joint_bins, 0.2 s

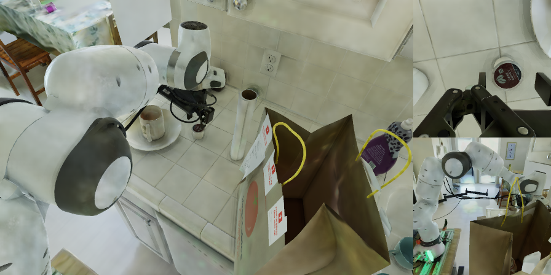R joints 1 25 8 -95 -3 119 23, 662 93 92, -1 -1 -100, 20 98 -1, 61. Camera 138 -263 756, 55 33 -76, 52 -85 1

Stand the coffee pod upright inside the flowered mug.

129 136 128 131 127 132 128 179
